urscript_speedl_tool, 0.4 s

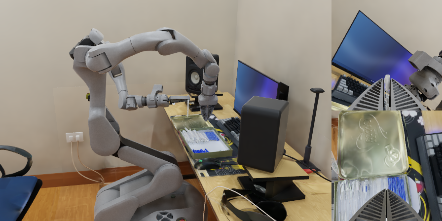R 225 714 1819, -1 96 28, 100 -1 10, 0. L 127 626 1919, 98 -11 -14, -18 -57 -80, 11. Camera 819, 0 34 94, 100 0 0

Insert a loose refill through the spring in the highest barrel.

speedl(in_tool([-0.051, 0.018, 0.137, 0.01, -0.09, -0.02]), a=5) # right
rq_move(255) # right
speedl(in_tool([0.000, 0.000, 0.000, 0.00, 0.00, 0.00]), a=5) # left
rq_move(255) # left
